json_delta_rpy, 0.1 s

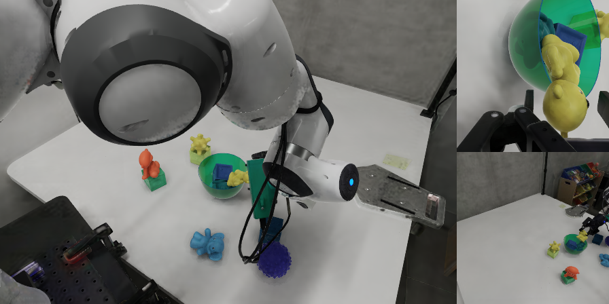R 599 -33 104, 12 77 -63, 40 54 74, 64. Camera 146 -377 718, 53 51 -68, 69 -72 1

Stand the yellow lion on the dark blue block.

{"arm": {"position": {"x": 0.2, "y": -0.2, "z": -0.4}}}
